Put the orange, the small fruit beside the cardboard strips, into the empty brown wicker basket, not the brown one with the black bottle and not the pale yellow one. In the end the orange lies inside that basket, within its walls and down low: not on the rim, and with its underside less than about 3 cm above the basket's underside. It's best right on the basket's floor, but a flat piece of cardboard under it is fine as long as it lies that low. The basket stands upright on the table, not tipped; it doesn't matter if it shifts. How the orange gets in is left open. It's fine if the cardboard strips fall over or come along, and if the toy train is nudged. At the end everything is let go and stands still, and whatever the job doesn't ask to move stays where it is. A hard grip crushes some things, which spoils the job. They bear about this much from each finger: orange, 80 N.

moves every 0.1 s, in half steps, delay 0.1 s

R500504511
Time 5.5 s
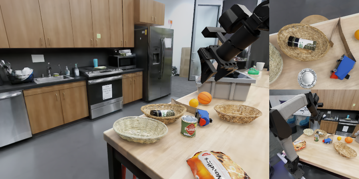C516 R571538389468570564590502543073

R499514539503506501500
R498530583503510503500
R502556634503518503500
R513588677503522501500
R525614700503526501500
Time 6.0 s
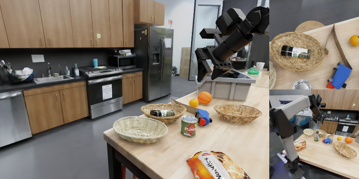C516 R572540401471567569593502537073

R545628705508526503500
R562632700510526504500
R578632686515526505500
R582626665515524505500
R579618636514520503500
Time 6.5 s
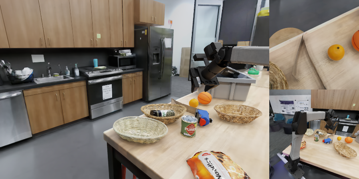C516 R585565438486565575598502517073

R565600603512514502500
R542574569509508501500
R520548537
R505532517
R500532506
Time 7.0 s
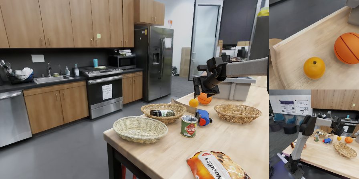C516 R596577455492558581600502508073

R500538500494498500500
R501542497491498499500
R500542496491498499500
R503536497491498499500
R503524497493500499500
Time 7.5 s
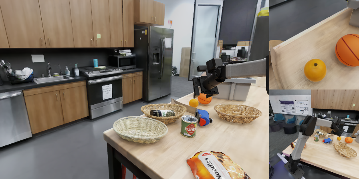C516 R595579455492558581600503508073

R504508498
R503498497
R503494497
R503494497
R503494497
R503494497
R502494499
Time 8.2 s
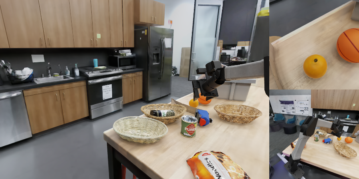C516 R595582455491560579600503509073

R500492500
R500492500
R501490502
R499490503
R499490503
R499490503
R499490503
R499490503
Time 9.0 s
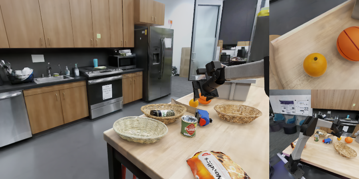C516 R596582455492561579600503509073

R499492503
R498496501
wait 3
R501512517
R500526537
R499544559
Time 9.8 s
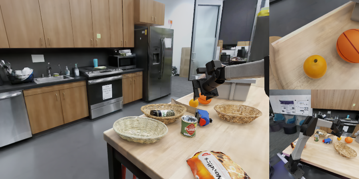C516 R595581456491560580600503509073

R498566568
R499574555
R500568546
R500552541
R500538541
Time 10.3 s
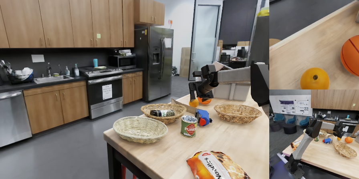C516 R595588466492560580600503509073

R501538534
R503544527
R503546518
R504548516493500499500
R503548512493500499500
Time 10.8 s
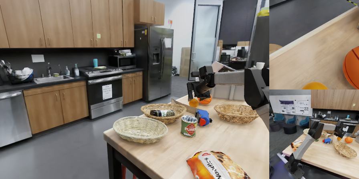C516 R594589472491558581600503509073

R502546514493500499500
R502548514493500499500
R503546512493500499500
R502544506493500499500
R504542500493500499500
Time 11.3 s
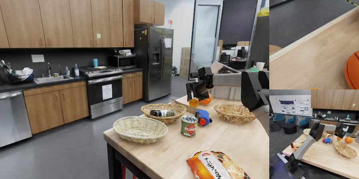C516 R594591475492557582600503509073

R504540498493500499500
R504538498493500499500
R504538498493500499500
R504536498493500499500
R502530499
R502518499
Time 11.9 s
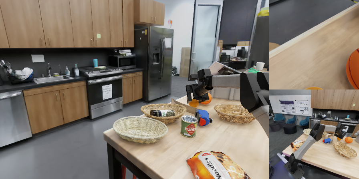C516 R594595475492559580600502508073

hold
R500496500
R500494500
R500494500
R500494500
R500494500
R500494500
R498494501
R498494501
R498494501
R498494501
R498494501
R498494501
R500494500
R498494501
R498494501
R500494500
R500494500501500502460
R500494500501500502460
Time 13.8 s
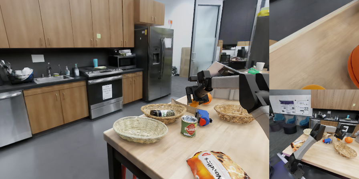C516 R594597475492561579600502508066

R498494501501500502460
R501496502502502499460
R501496502502502499460
R501496502500502500460
R500496500500500500460
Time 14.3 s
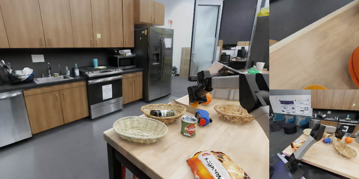C516 R594597475491561579600503509047

R505470496502502499490
R508448494
R526408478503504501490
R544370464504508500490
R567358442500512500490
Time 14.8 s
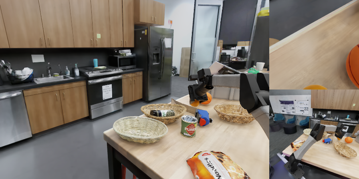C516 R595593473492563577600502508047

R582354427500514500490
R583384424498516501490
R574422423494514500490
R564462425487512501490
R538502441483508501490
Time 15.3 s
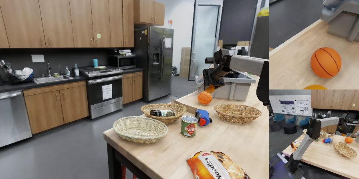C516 R611567462500560580600502499047

R540522440481508501490
R546522433481510501490
R558510426483514501490
R548492443492512501490
R548490445496512502490
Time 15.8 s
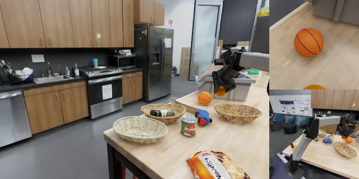C516 R621570451505569572600502491047

R546504444496512502490
R546516444494512500490
R545516457496512502490
R536514472500508500490
R525514481503506501490
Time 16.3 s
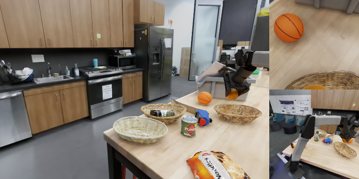C516 R630572440510573567598502483047

R516512487504504500490
R512508493506504500490
R512504497508504499490
R513500499508502499490
R514500498508504499490
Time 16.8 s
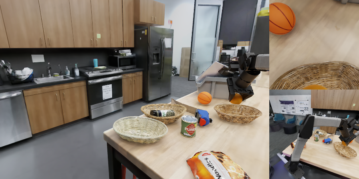C516 R633577437511575565598502480047

R514500496508504499490
R511500495508502499490
R508496499508502499490
R505492502508502499490
R504490505508500499490
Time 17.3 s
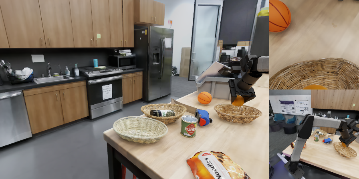C516 R635578435512575565598502479047

R503490503506500500490
R503492503506500500490
R503492501506500500490
R503492501
R501494502
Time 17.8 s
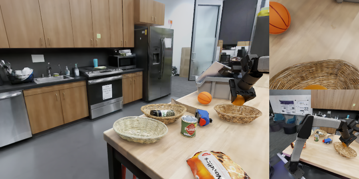C516 R635578435513574566598502478047

R502496504
hold
hold
R499504498
hold
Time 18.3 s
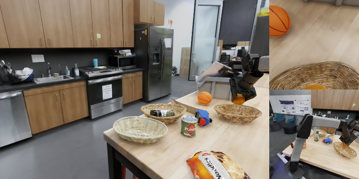C516 R636577436513573568598502478047

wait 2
R499528498494500500490
R499552498488500503490
R499552498488500503490
R501560502486500502490
R500568504482500503490
R500578504480500504490
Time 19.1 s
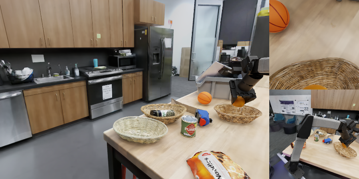C516 R636580435513574565598502478047

R499576503480500504490
R498562501482500503490
R500550500486500504490
R497542499488500503490
R497540499488500503490
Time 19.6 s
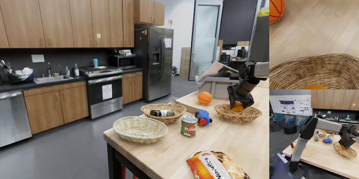C516 R636588435512579561598502478047

R499544498488500503490
R499550498486500504490
R499554498486500502490
R499550498486500502490
R499542498488500503490
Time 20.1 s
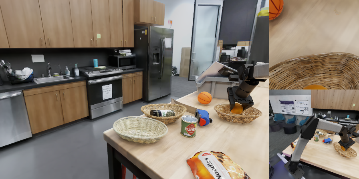C516 R636590436512580559598502478047

R497536499490500502490
R497532499490500502490
R499532498490500502490
R497532499492500501490
R497526499492500501490
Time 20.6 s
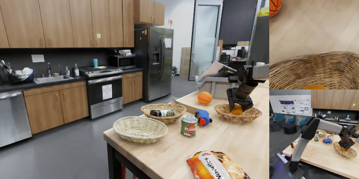C516 R636593436511581557598502478047

R497514499
R497504499
hold
hold
hold
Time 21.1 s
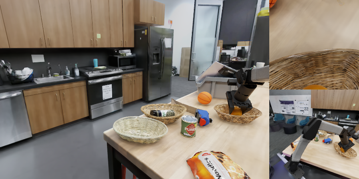C516 R636596435511583555598502478047

hold
hold
R501498502502500499528
R501498502502500499528
R501498502502500499527
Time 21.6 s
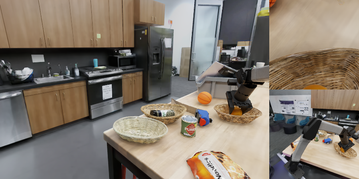C516 R636595435511583555598502478058

R501498502502500499507
hold
hold
hold
R499476498
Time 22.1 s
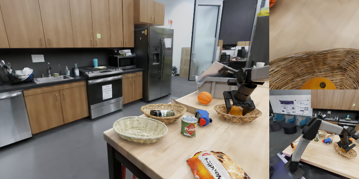C516 R636595435511583555598502478075

R500454494
R496414480
R493382464
R487366438
R484360416
R485400424
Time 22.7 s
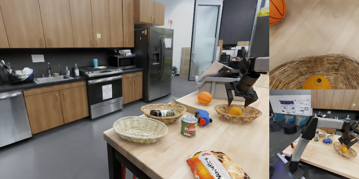C516 R635580434511581557598502478075

R489448442493500503500
R492492460488500503500
R494512470486500504500
R493510477490500502500
R495508483493500503500
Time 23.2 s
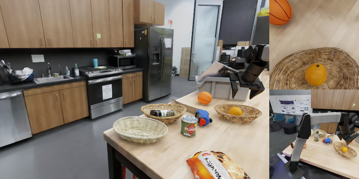C516 R634569427511581558598502478075

R497504488
R499502492
R498500496
hold
hold
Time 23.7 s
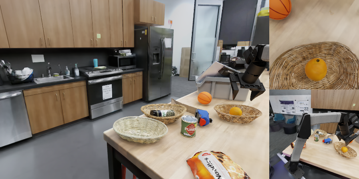C516 R634570425511583555597502478075

hold
hold
hold
hold
hold
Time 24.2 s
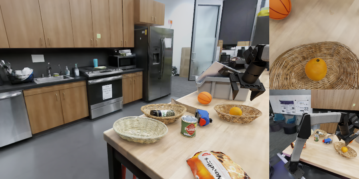C516 R634570425511583555597502478075

hold
hold
hold
hold
hold
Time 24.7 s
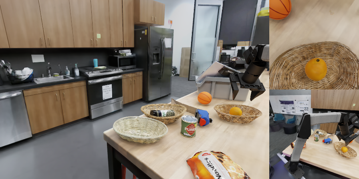C516 R634570425511583555597502478075

hold
hold
hold
hold
hold
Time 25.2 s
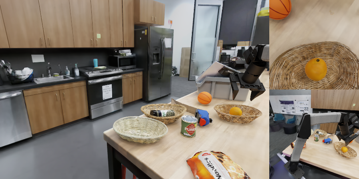C516 R634570425511583555597502478075

done
